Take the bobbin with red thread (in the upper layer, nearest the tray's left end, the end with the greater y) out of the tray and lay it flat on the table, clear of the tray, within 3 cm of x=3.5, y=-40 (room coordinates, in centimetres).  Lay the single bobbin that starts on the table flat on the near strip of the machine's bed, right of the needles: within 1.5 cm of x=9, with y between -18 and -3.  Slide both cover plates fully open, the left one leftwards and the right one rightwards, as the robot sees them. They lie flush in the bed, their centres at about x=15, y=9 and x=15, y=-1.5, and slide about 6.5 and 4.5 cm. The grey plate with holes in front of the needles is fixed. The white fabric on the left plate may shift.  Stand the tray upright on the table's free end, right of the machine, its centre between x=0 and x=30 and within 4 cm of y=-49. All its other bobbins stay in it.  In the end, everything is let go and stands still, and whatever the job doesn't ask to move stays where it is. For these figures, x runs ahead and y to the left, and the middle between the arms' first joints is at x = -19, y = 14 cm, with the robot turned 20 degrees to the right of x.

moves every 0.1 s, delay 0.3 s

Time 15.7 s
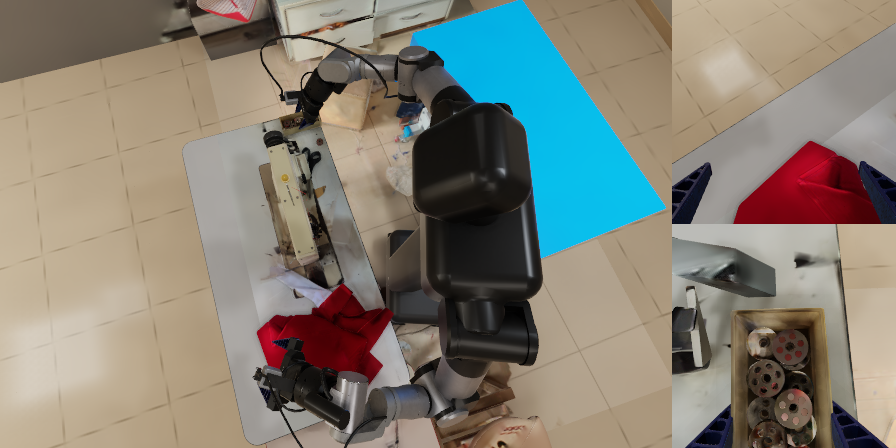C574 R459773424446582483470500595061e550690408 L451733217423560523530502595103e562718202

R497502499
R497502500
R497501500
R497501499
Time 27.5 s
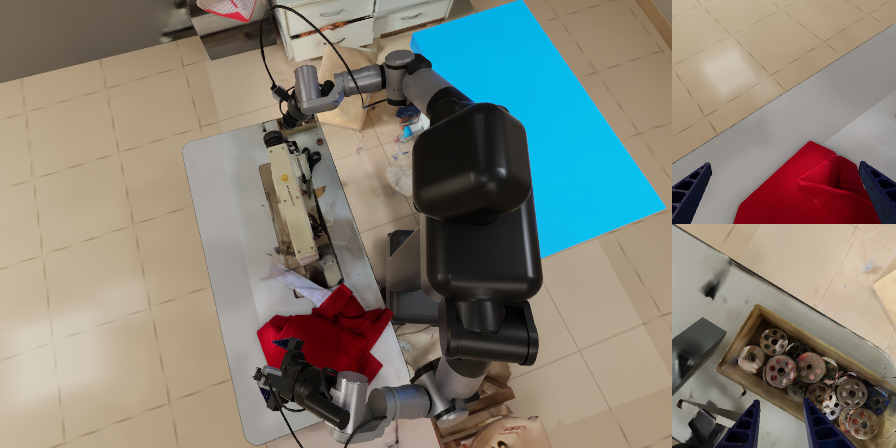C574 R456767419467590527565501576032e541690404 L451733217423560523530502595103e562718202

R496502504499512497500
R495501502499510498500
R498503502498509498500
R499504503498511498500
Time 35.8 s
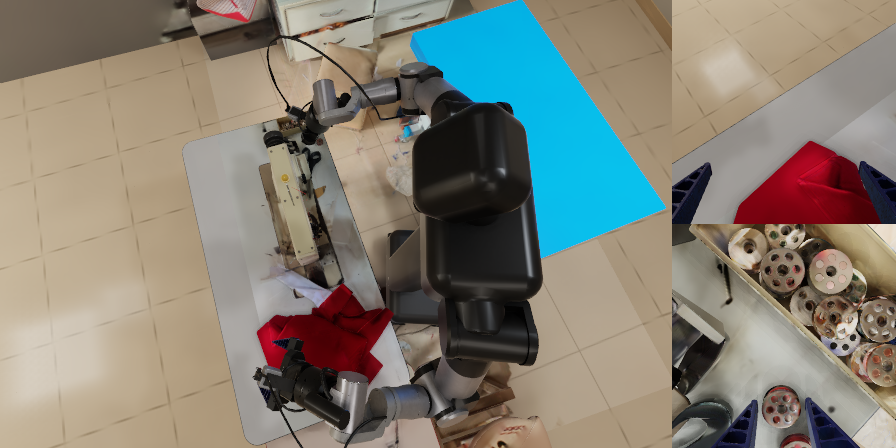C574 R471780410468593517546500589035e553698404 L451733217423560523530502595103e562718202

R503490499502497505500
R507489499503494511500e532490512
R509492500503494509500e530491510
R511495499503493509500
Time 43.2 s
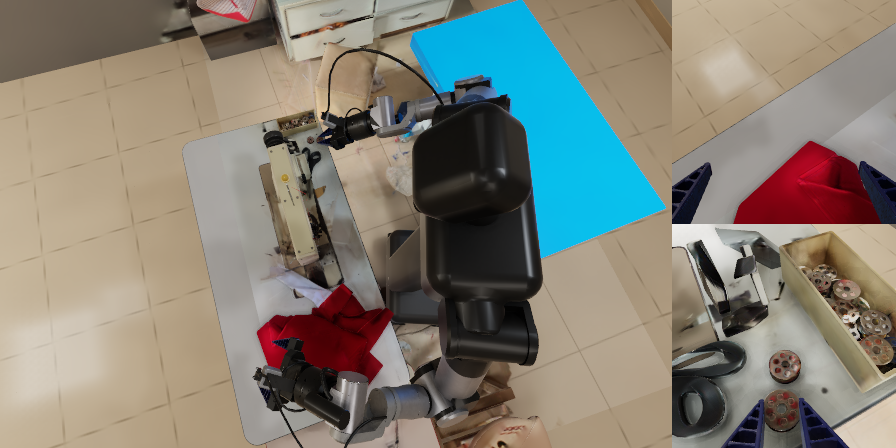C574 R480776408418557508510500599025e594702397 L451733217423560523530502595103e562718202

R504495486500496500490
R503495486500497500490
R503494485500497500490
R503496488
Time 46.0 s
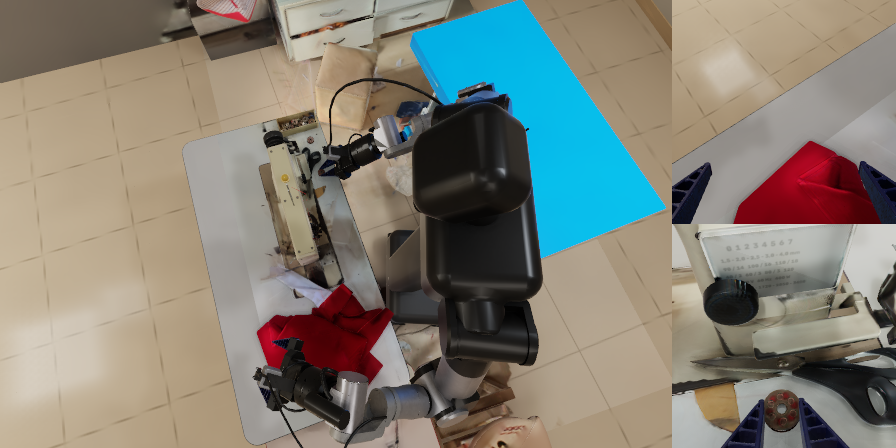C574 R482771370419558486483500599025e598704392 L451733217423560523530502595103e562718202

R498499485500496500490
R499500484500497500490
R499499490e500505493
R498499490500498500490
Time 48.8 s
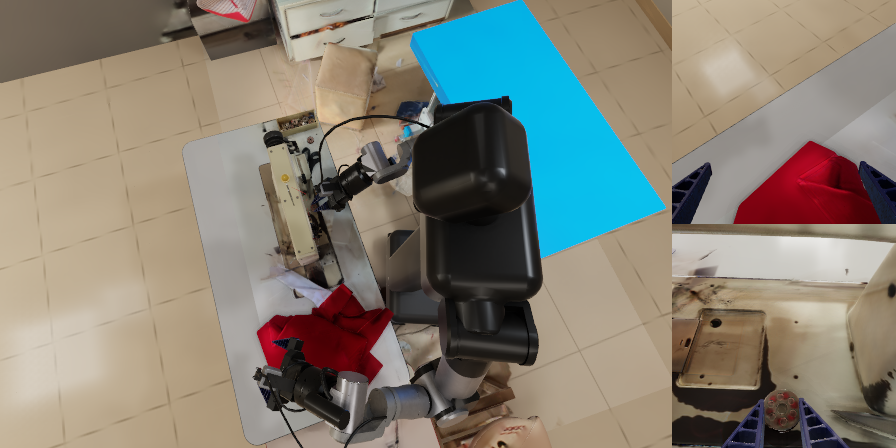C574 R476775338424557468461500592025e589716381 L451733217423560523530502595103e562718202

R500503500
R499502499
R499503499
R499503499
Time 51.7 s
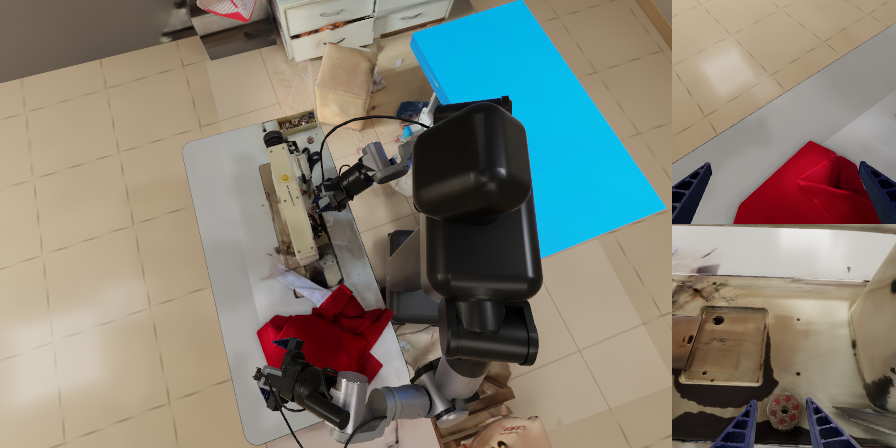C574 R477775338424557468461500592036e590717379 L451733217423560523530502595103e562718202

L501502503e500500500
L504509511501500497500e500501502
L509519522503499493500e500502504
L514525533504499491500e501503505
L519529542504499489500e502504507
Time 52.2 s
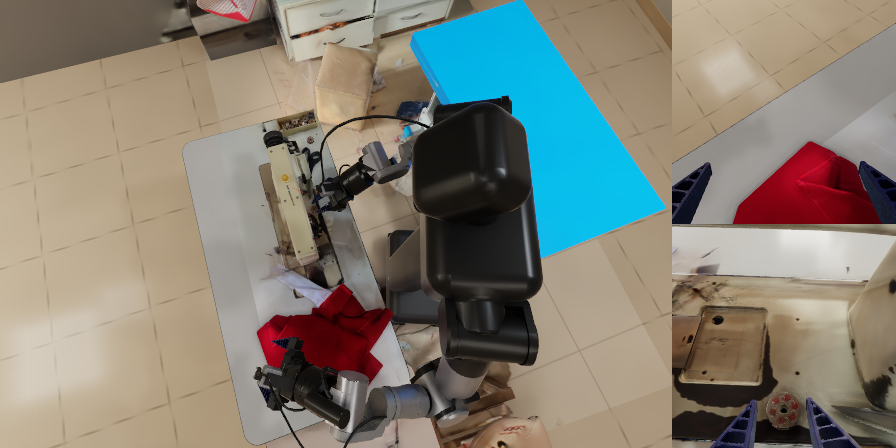C574 R477775339424557468461500592036e591717380 L451733218423560523530502595103e562718202

L525532547504498488500e503505508
L529531551504497488500e504505509
L534530552505496488500e505505509
L536526552505496489500e506505509
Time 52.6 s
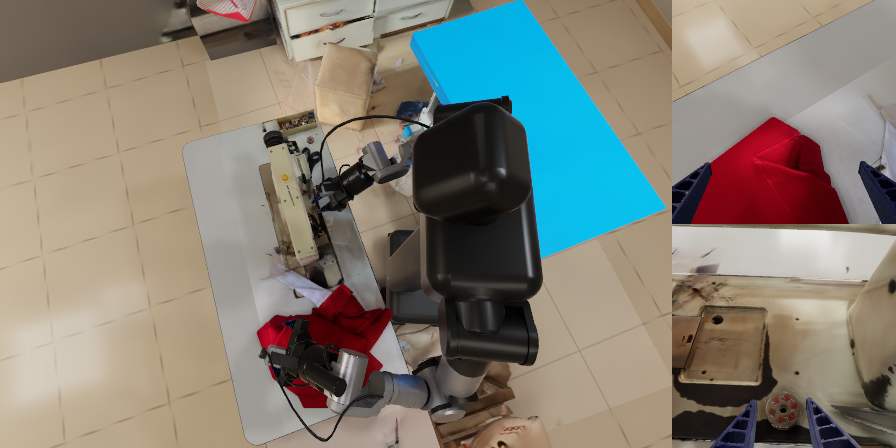C574 R477775339424557468461500592036e591716380 L458744232432569524526492596103e563719204

L538521550505496490500e506505510
L537516547505496492500e506504509
L536512542505496493500e506504508
L533508536505496494500e505503508
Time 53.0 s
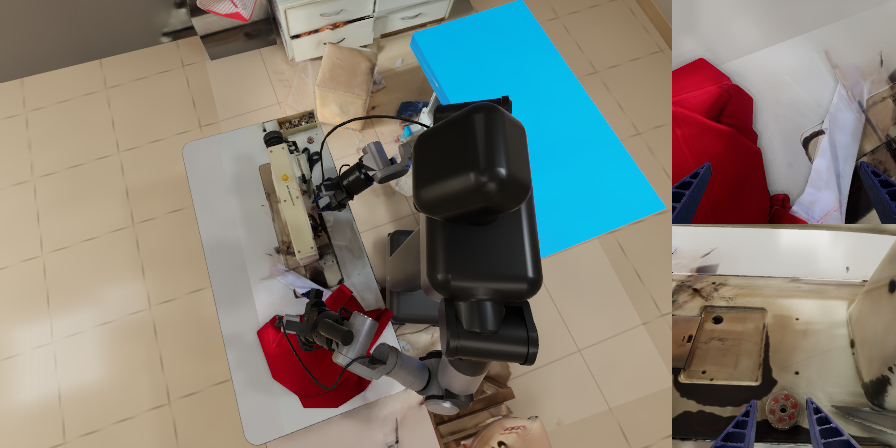C574 R477775339424557468461500592036e591716380 L471756252442578524516482597103e565721208

L527505529504496495500e504503506
L521503522503497497500e503502505
L512500514e502501503
L506500506e501501502
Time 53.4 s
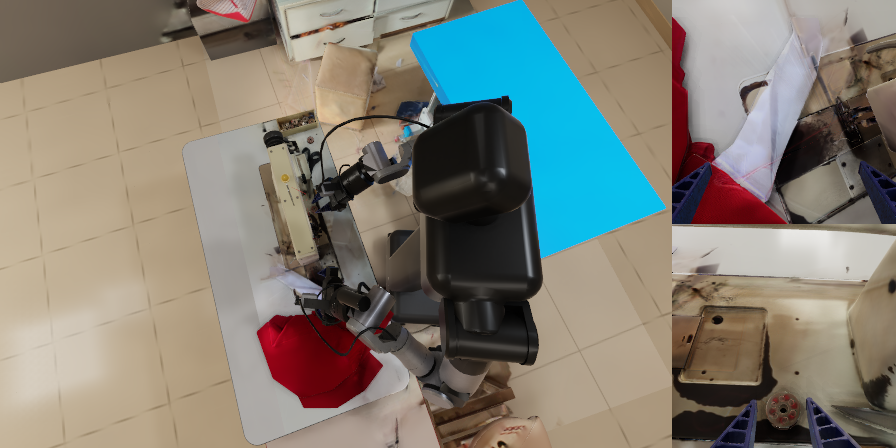C574 R477775339424557468461500592036e591716380 L484761268448581526506474596103e567723211

hold
hold
hold
hold
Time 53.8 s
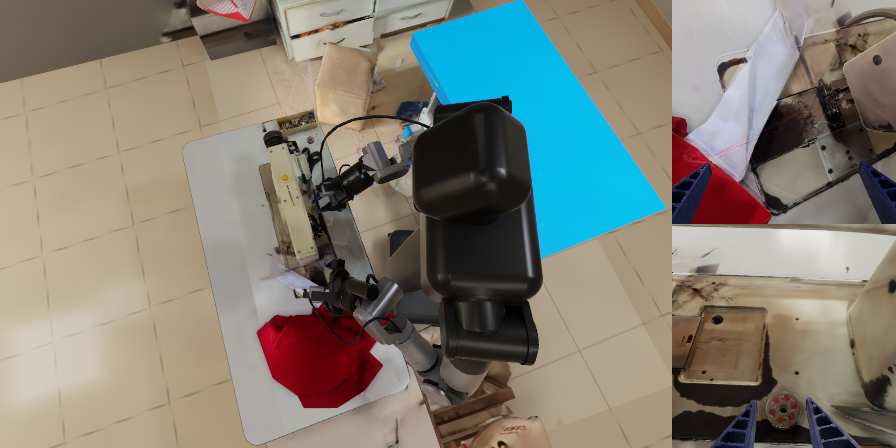C574 R477775339424557468461500592036e591717380 L488761272449582526504472596103e568723212

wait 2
R500500494499500501464 L498503504500500499460
R500500488498500503464 L497507507500500499460
R500500484498500504477 L496510508500500500460
R501501484498500504500 L497510508500500500460
R501500484498500504500 L497510508500500500460
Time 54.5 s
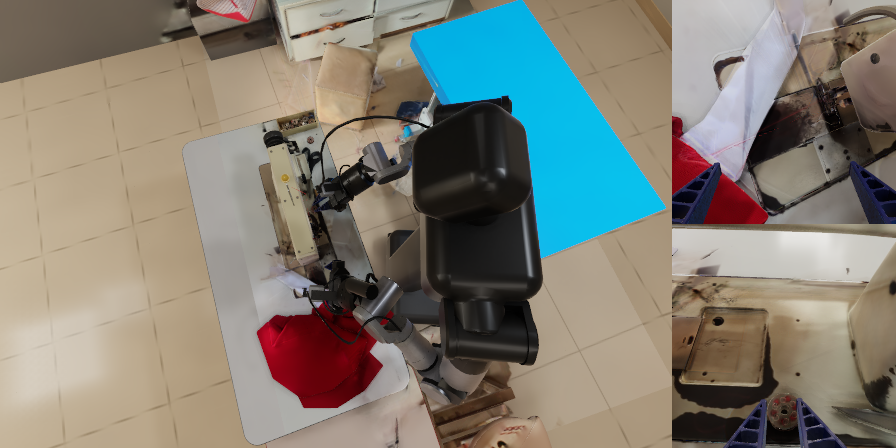C574 R477775337423556468461500592013e591717379 L488762273449582527504471596081e567723213

R502501484498500504500 L496509508500500500460
R501501488498500503500 L498507506500500499473
R501502488499500503500e505503485 L497507506500500500490
R499501486499500504500e505504483 L496509507
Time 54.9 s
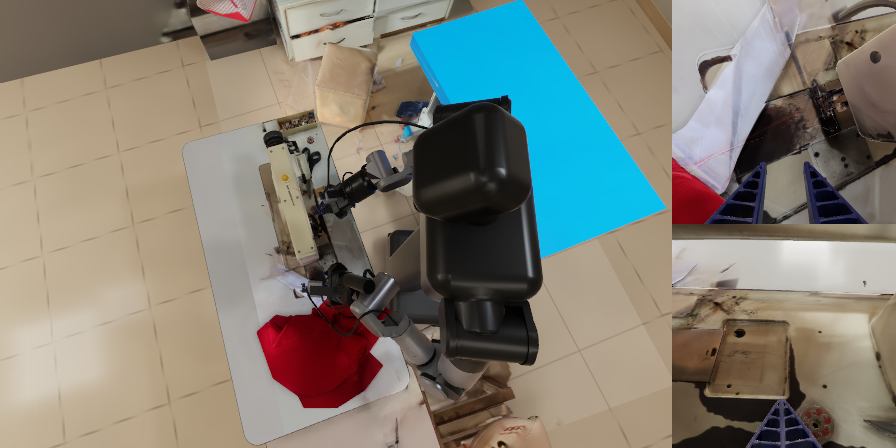C574 R477775331420550467462500592000e593718373 L487766277449582527504471596019e567724216

R500501485497500504500 L497510508
R500502485498500504500 L497510508
R501503484498500504500 L497510508
R501502484498500504500 L497510507e491500500
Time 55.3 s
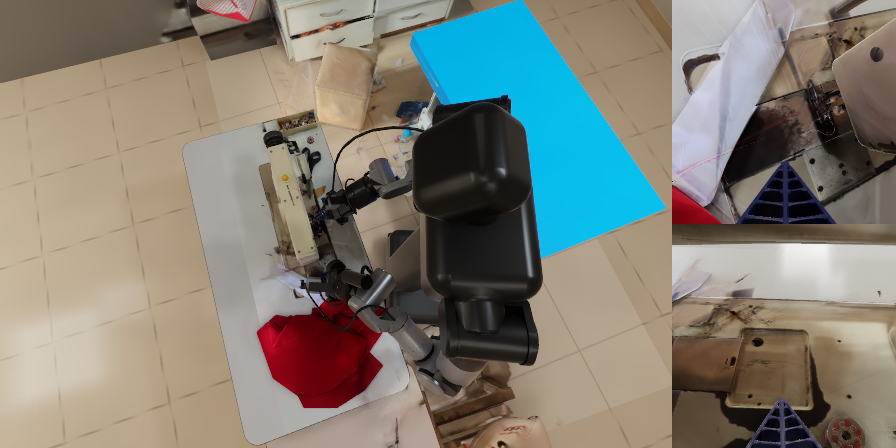C574 R477775326418545466461499592000e595719368 L486769280449582527504471596000e566725218

R501502489 L497507505e490499497
R499503489 L497508504
R497504487 L497510505
R496505485 L497512507
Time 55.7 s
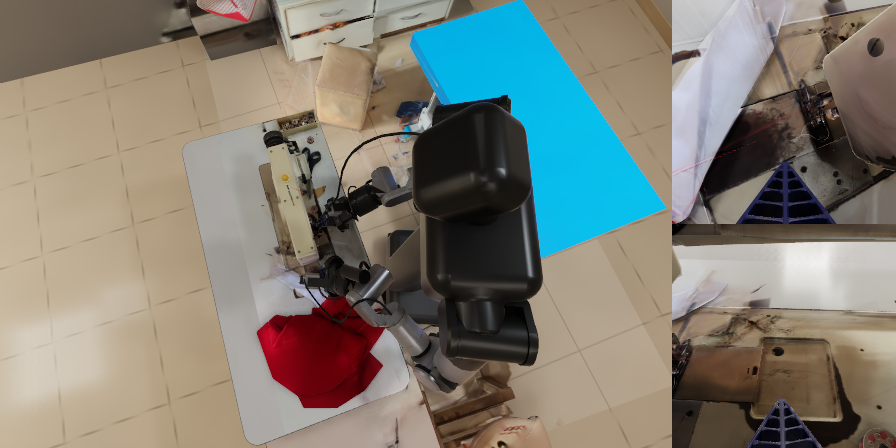C574 R477776321415540465462499592000e595720364 L485772283449582527504470595000e564726219

R496505485 L496512507
R497505485 L497511507e490500500
R497505485 L497511506e489499499
R498503490 L497508503
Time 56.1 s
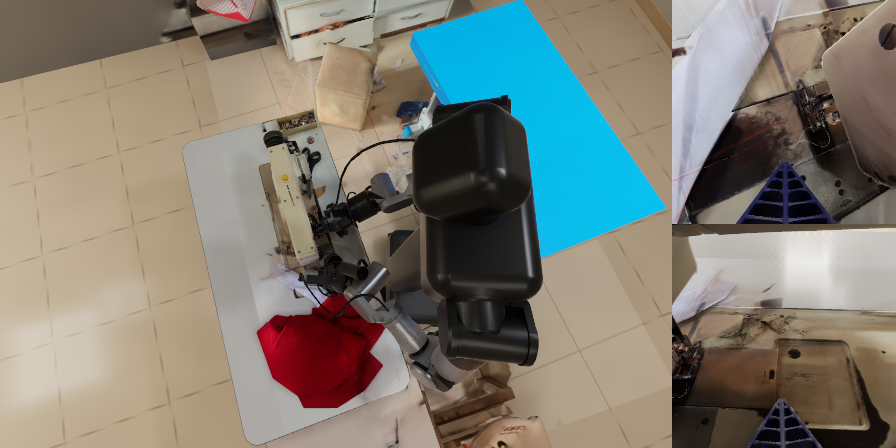C574 R476778316415540465462499592000e595722360 L483776285449582527504471596000e563726220

R499503496 L499506500
R499504499 L499505499
R499505498 L500506499
R499505498 L500507499
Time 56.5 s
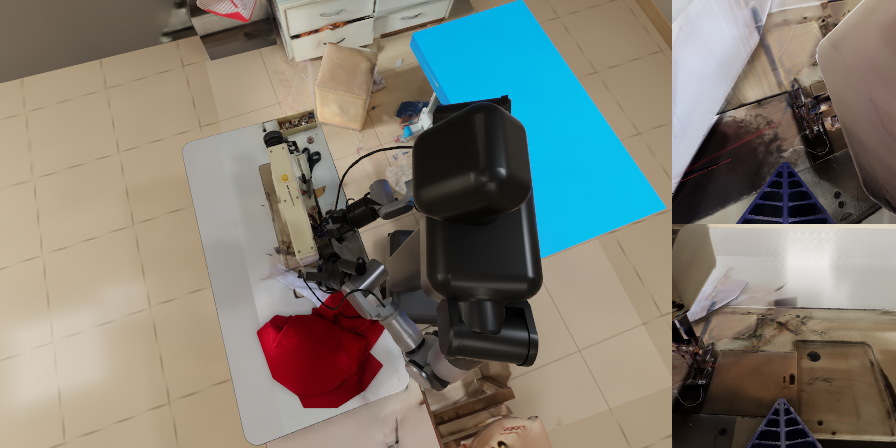C574 R476780312415540465462500592000e593723356 L482780288449582527504471596000e560726221

R499503499 L501505498e494498495
R500502500 L502505496e493498493
R500502505 L504504490498500497500
R498502508 L506504484497500495500
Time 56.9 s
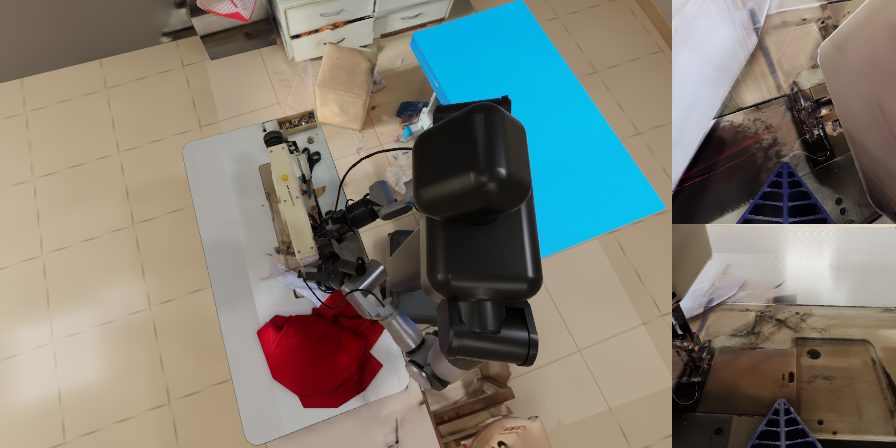C574 R475781312415539465462499592000e592723356 L482781288448581528504470595000e560726220

R497502510 L507505482497500495500
R498502510 L507505482497500495500
R498502510 L507504482496500495500
R498502509 L506504483496500495500
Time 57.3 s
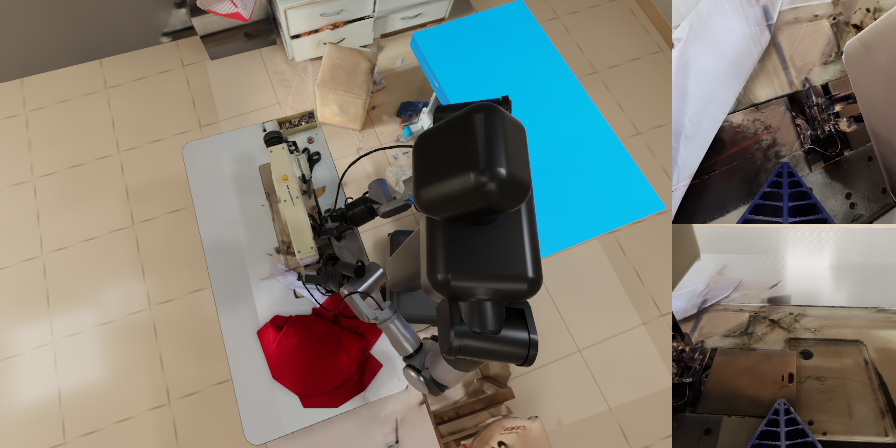C574 R474781314415539465461499592000e592723358 L483781285451583527503471596000e558725217

R498502510 L506505484497500495500
R498502509 L506505484498499496500
R498502509 L506505483497499496500
R498502508 L507505483497500496500
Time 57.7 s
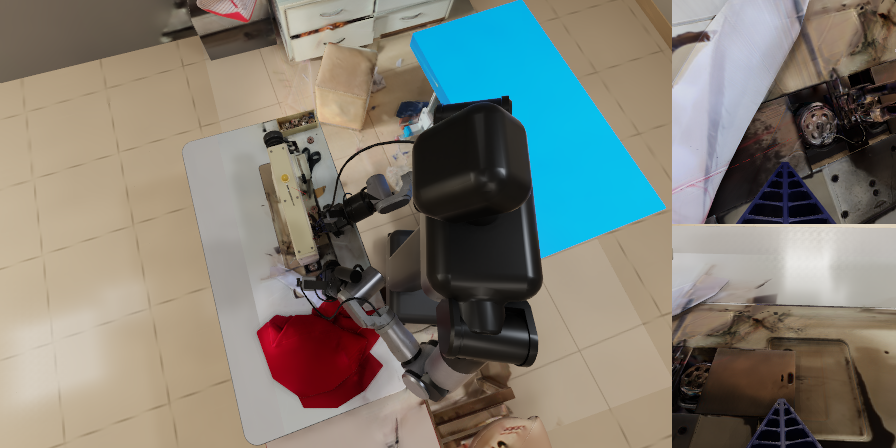C574 R473781318415539465461499592000e590723362 L484781280455586524502474597000e557724215

R498502508 L506505485497500496500
R499502506 L506505486497499496500
R499502506 L505505487497499496500
R499502505 L505505488498500497500
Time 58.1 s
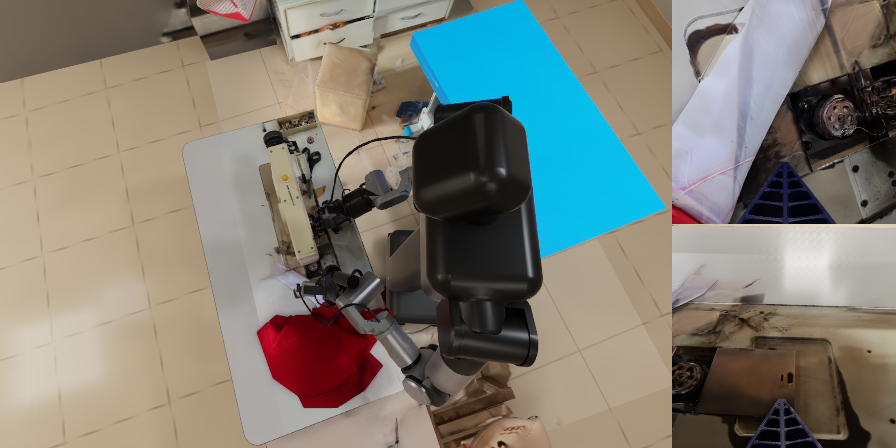C574 R472781321415539465461499592000e589723365 L486781275458588523501475597000e557723212

R499502505 L505505489498500497500
R500498503 L505501490498500498500
R500494502 L504497491
R501489501 L504491495
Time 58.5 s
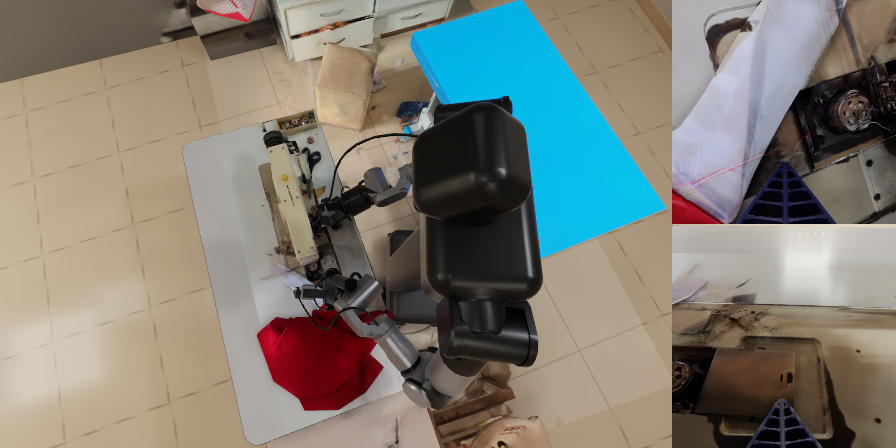C574 R471781323415539465461499592000e588722367 L487781273461589522501477597000e557722211

R502486502 L503487498
R503489502 L502489499
R501494501 L500495499
L499498499
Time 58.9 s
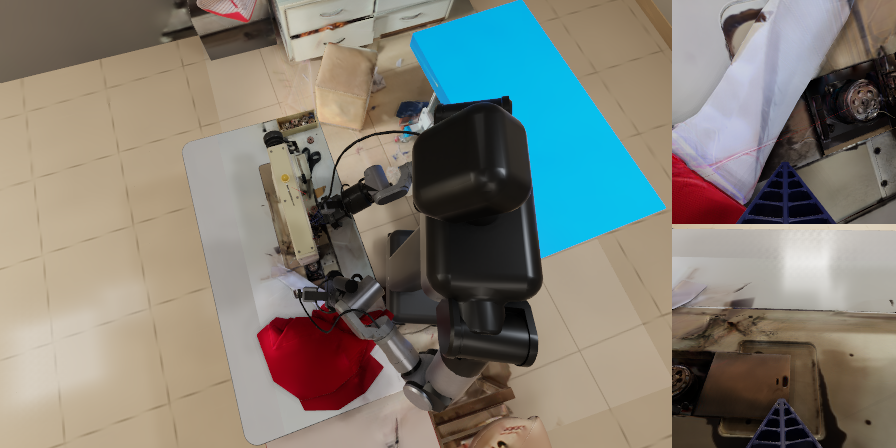C574 R472778324415540465461500592000e589722368 L489779271463591520500478598000e557721209

L499499498
L499499498
L499500498
hold
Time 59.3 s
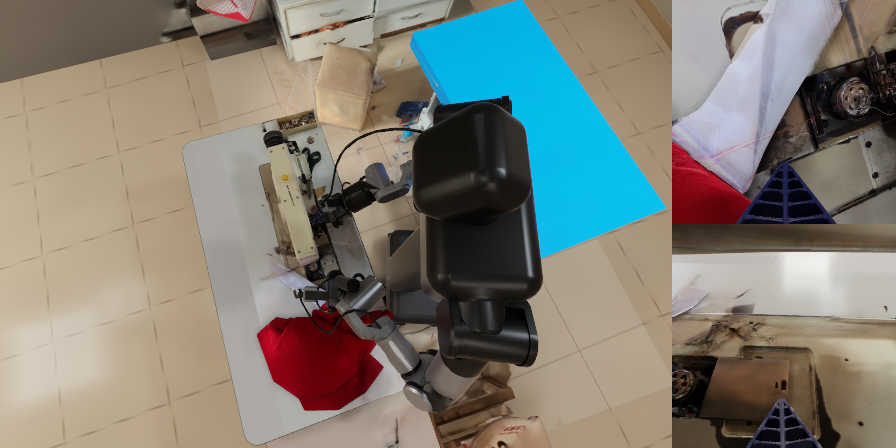C574 R472776324415539465461500592000e591721368 L489777270462590520500478598000e557721209

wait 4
R504496501499500500540 L501494499500500500540
R508492502499500500540 L503489497500500500540
R511491503500500500540 L503486497500500500540
R511490503500500500540 L503486496500500500540
R510490503500500500540 L503485497500500500540
R510490503500500500540 L503485497500500500540
R510490503500500500530 L503486497500500501529
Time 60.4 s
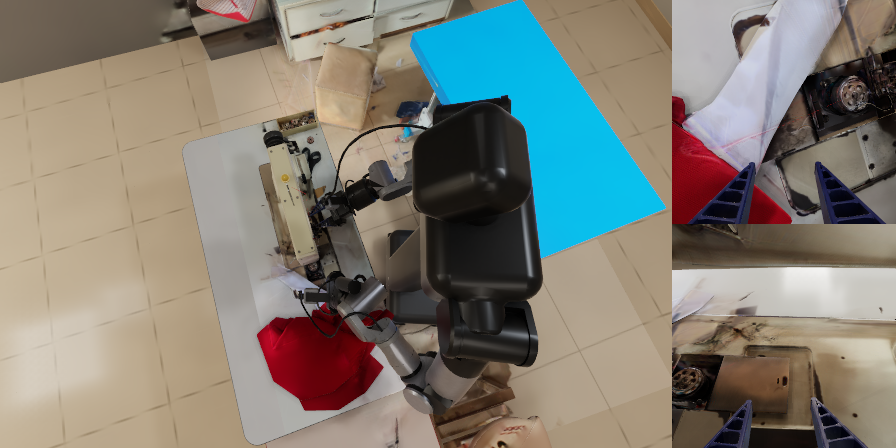C574 R475773325415539464461500592050e594719369 L490773269463591520500479598050e556721208

R510490503500500500516 L503486496500500501515
R507493502500500500505 L503490498500500500505e494495492
R503498501 L501496499e495495494
hold
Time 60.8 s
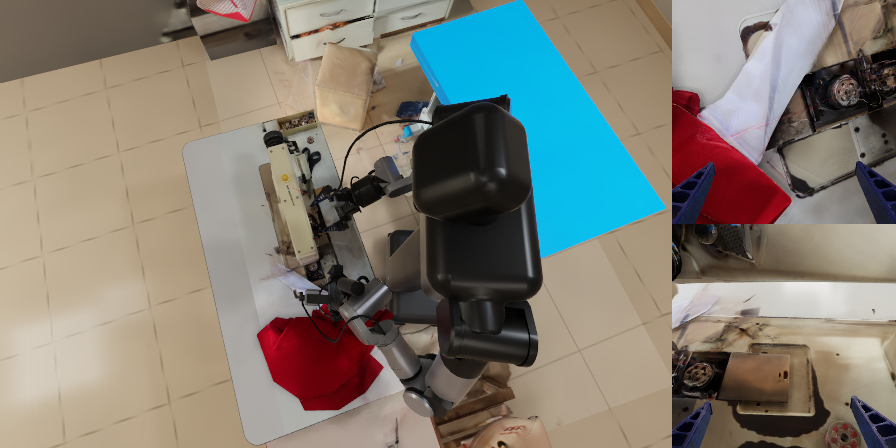C574 R480769327415539464461500592100e599717371 L491767267463591520500479598100e556720206

hold
hold
hold
hold
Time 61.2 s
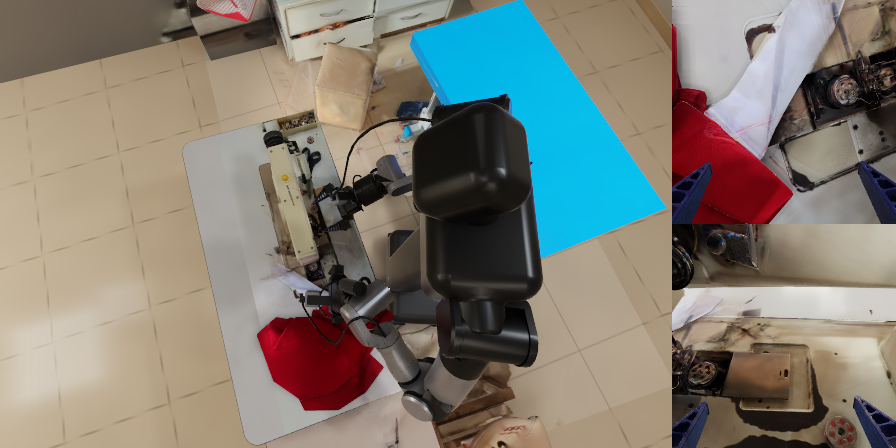C574 R481767327415539464461500592102e600716371 L492765267462591519499479598103e554719205

hold
hold
hold
hold
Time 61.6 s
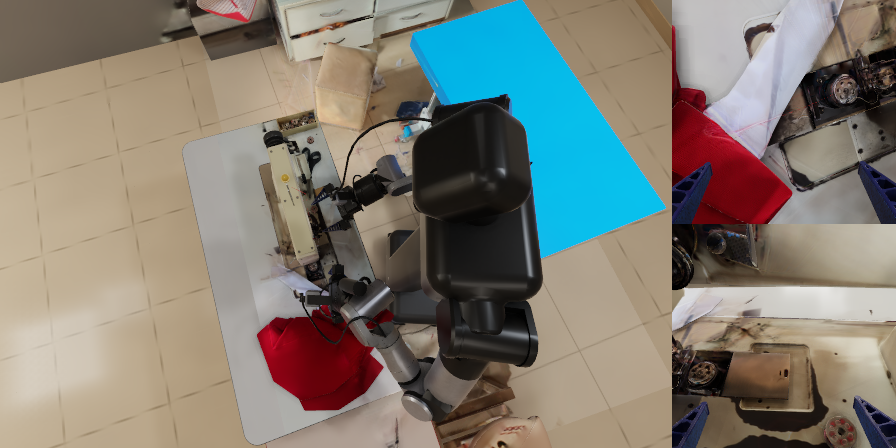C574 R481767327415539464461500592102e600716371 L492765267463591519500479598103e554719205

hold
hold
hold
hold
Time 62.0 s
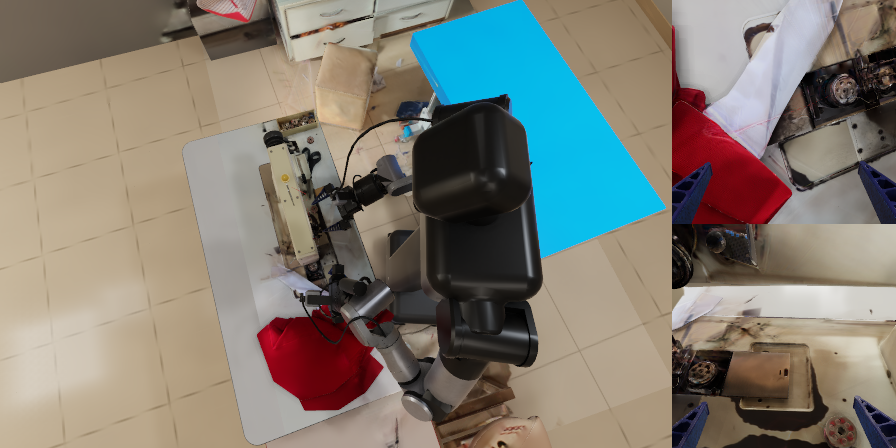C574 R481768327415539464461500592102e600716371 L492765267463591519500479598103e554719205

done
